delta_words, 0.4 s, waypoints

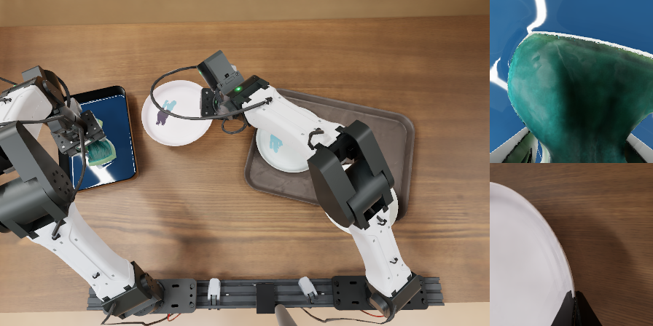R -89 725 381, -37 85 37, 93 36 11, 2. L -401 767 298, 1 100 -1, 82 0 57, 50. Camera 790, -1 95 30, 100 1 0

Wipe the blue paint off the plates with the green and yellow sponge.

R right 0 close 2 L right 3 up 71 away 2 cw 1 close 6
